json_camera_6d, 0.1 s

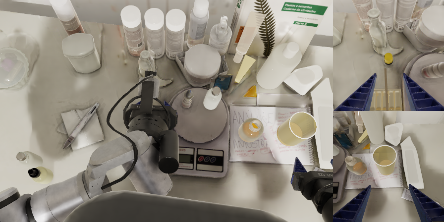R 331 112 752, 4 -47 88, 100 5 -1, 78. L -32 -22 863, 4 -47 88, 100 6 -2, 54. Camera 889, 0 -29 -96
{"right": {"position": [0.331, 0.112, 0.752], "rotation": [0.041, -0.880, -0.473, 0.998, 0.053, -0.012], "gripper": 0.078}, "left": {"position": [-0.032, -0.022, 0.863], "rotation": [0.041, -0.882, -0.469, 0.998, 0.057, -0.020], "gripper": 0.054}}

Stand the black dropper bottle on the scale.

{"right": {"position": [0.332, 0.112, 0.752], "rotation": [0.041, -0.880, -0.473, 0.999, 0.053, -0.012], "gripper": 0.078}, "left": {"position": [-0.032, -0.026, 0.869], "rotation": [0.041, -0.882, -0.470, 0.998, 0.059, -0.023], "gripper": 0.054}}
